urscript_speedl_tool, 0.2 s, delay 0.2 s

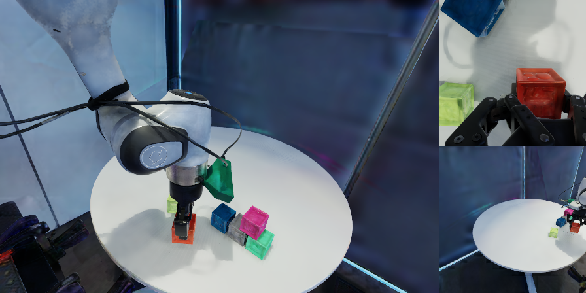R -50 435 357, -1 100 -1, -2 -1 -100, 54. Camera 509, 4 47 88, 100 -9 0

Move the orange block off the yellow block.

speedl(in_tool([-0.001, 0.002, 0.048, 0.00, 0.00, 0.00]), a=5)
rq_move(216)
